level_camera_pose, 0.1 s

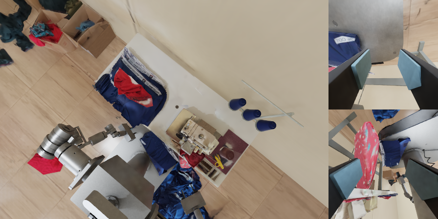R 173 1355 -447, -25 82 52, -89 2 -45, 70. L -273 1571 -21, 30 95 8, -56 11 82, 43. Camera 1308, 0 99 11, 100 0 0
R543839138475582552411502455070 L432893245530595508444511582043

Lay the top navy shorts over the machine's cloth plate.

R541842138475583550411501455070 L432893245530595508444511582044
